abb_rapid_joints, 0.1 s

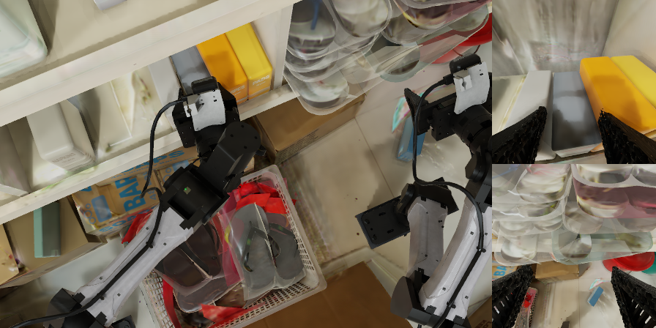R joints -44 40 67 -69 -35 -28, 191 -416 650, 83 0 -55, -1 -100 -1, 94. L joints -64 113 104 -24 -51 -28, 349 -50 618, 92 -14 -35, -15 -99 1, 61. Camera 56 -10 1558, 15 -6 -99, -40 -92 0
T_ROB_R: MoveAbsJ [-44.1,40.4,66.7,-68.9,-35.0,-27.9], vmax, fine, tool0;
T_ROB_R: g_MoveTo 94.0;
T_ROB_L: MoveAbsJ [-64.4,113.5,103.7,-23.9,-50.6,-27.9], vmax, fine, tool0;
T_ROB_L: g_MoveTo 61.4;

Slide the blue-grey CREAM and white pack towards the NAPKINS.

T_ROB_L: MoveAbsJ [-64.7,115.6,104.0,-29.5,-51.3,-33.2], vmax, fine, tool0;
T_ROB_L: g_MoveTo 61.6;
